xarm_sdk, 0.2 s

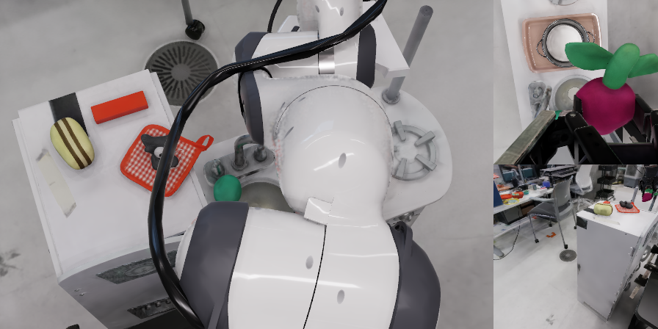R 536 -377 0, -11 -11 -99, -99 3 11, 51. Camera 96 -65 1054, 35 -13 -93, -34 -94 0
arm.set_servo_cartesian([535.8, -377.3, 0.0, 173.8, -6.2, -91.2])
arm.set_gripper_position(490)

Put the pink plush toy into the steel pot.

arm.set_servo_cartesian([551.1, -408.9, -104.1, 172.9, -11.8, -92.1])
arm.set_gripper_position(96)
